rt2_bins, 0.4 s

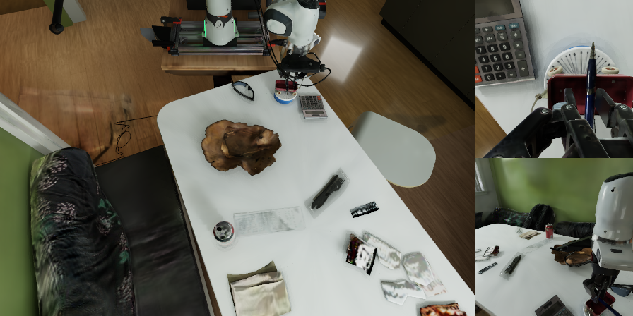R 337 306 102, -1 4 -100, -14 -99 -4, 30. Camera 1101 66 878, -45 1 -89, 1 100 0

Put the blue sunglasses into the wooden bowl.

0 125 103 156 125 126 80 26
